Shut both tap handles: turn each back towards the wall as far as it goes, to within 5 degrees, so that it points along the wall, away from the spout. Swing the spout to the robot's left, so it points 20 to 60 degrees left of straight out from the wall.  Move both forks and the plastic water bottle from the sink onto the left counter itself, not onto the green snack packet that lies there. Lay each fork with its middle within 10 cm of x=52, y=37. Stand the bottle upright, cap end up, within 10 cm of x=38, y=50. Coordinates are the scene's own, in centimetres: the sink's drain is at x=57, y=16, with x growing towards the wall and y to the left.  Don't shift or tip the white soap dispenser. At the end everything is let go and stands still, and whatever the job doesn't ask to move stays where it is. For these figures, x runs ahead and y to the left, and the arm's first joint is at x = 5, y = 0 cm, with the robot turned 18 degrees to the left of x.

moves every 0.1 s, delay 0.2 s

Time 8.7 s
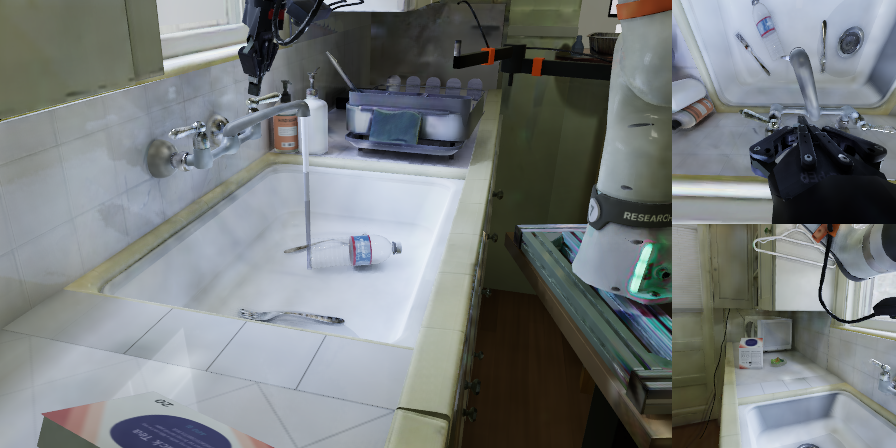C523 R464546528480598509469502405000e576448466

R518522528497500500500
R513529526
R500526527
R490519527
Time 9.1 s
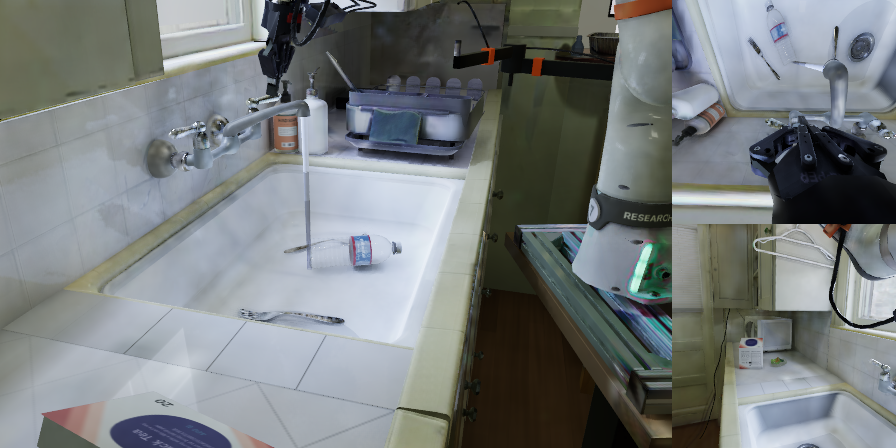C523 R470551537481598508469502405000e575449469

R483510525
R480504523
R482502518
R482500513
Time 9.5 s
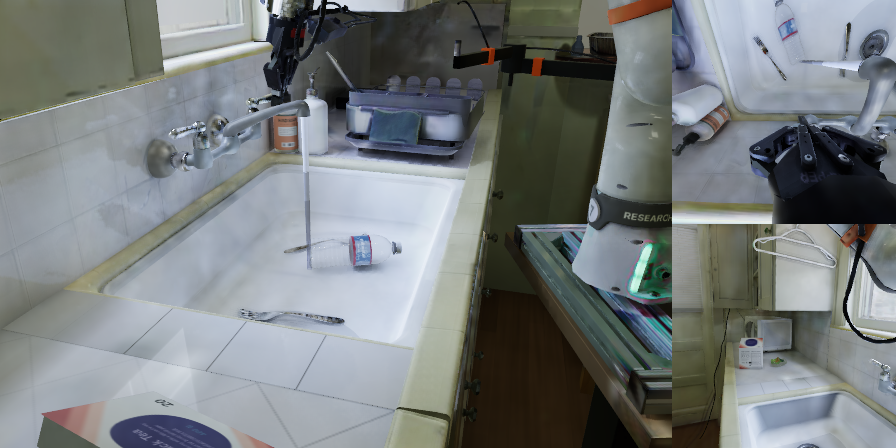C523 R468556546481598508469502405000e570453473

R483498508
R483497504
R486496501
R487496500497500501500
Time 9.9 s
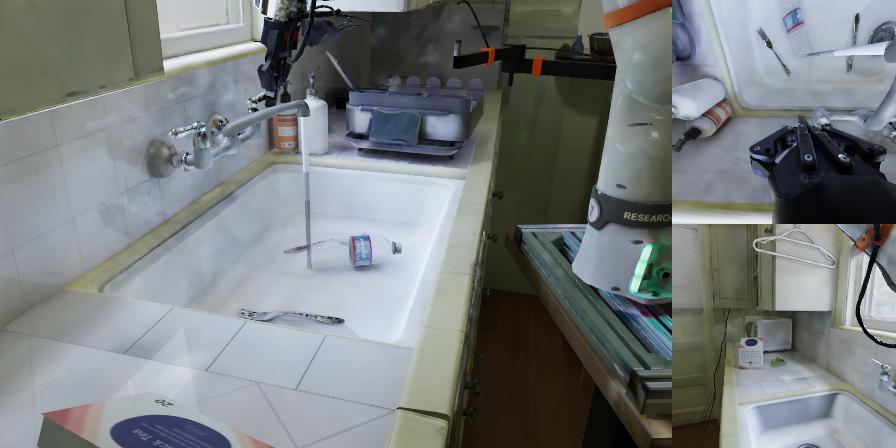C523 R465557550481598508469502405000e567456475

R487496499497500501500
R488496498497500501500
R486495498
R484495498
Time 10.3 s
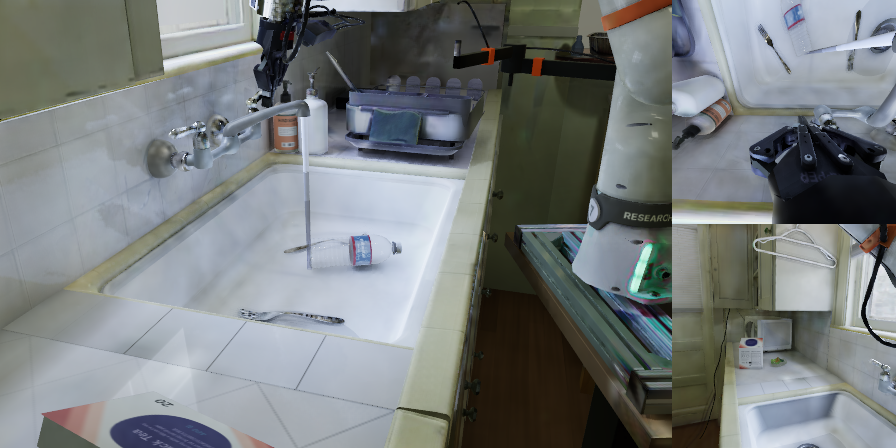C523 R464557551481598508469502405000e565457476

R484495498
R484495498498500503500
R484494497499500503500
R484494497499500503500
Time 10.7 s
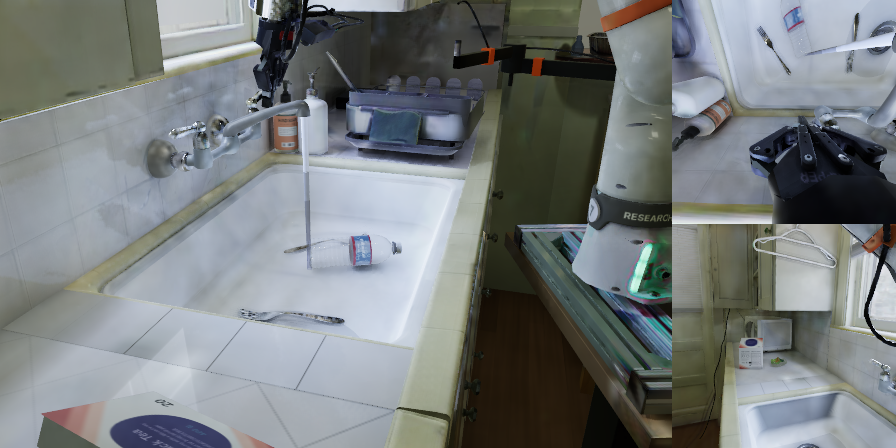C523 R464558551482598507469501405000e565458477

R484494497499500503500
R484494497499500503500
R484494497499500503500
R484494497499500503500
R493494485499500503500
R502494473499500503500
R510495462499500503500
R519494451499500503500
R529494445
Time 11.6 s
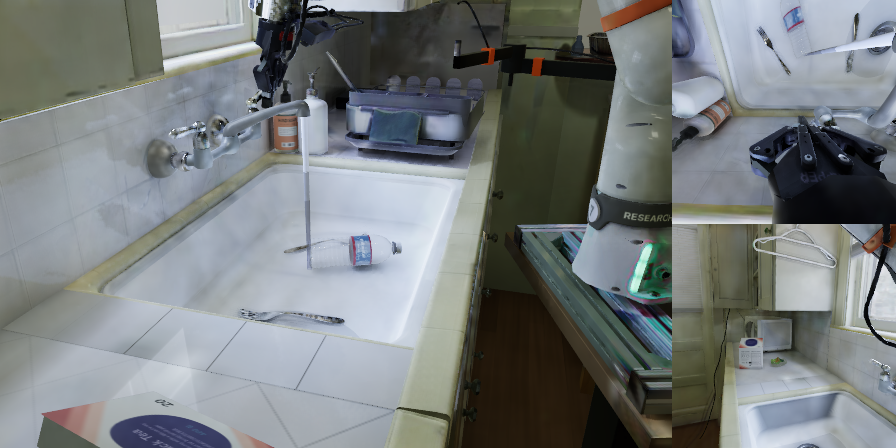C523 R464558549482598507470501405000e566456475

R537493445
R538493443
R537493442
R534494442
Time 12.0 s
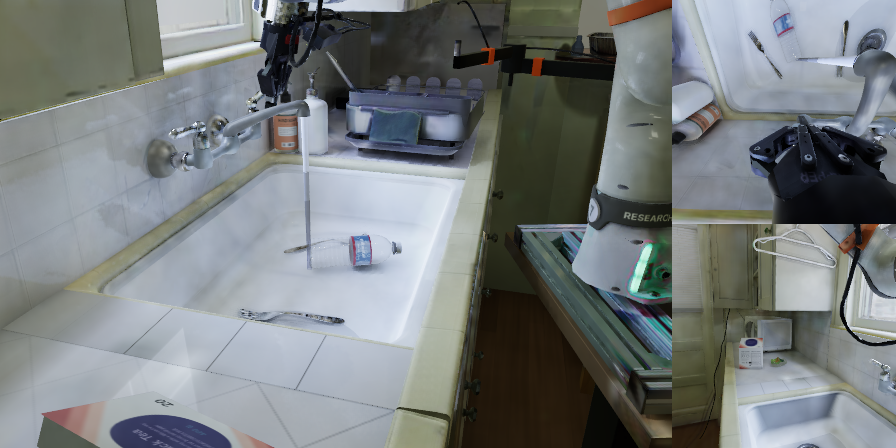C523 R470558536480598506471500404000e573450470

R528494440
R523495440
R519495440
R512495440
